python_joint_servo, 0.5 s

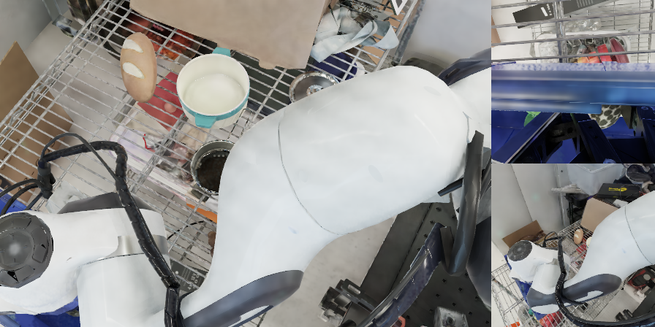R joints 18 64 15 -71 -27 138 -46, 677 368 37, 14 -1 -99, -99 0 -14, 39. Camera 378 373 866, 23 -35 -91, -83 -55 0
arm.servo_j([0.321, 1.121, 0.266, -1.241, -0.476, 2.414, -0.797])
arm.gripper.move(0.039)

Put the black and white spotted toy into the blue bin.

arm.servo_j([0.336, 1.193, 0.256, -1.165, -0.490, 2.445, -0.810])
arm.gripper.move(0.003)
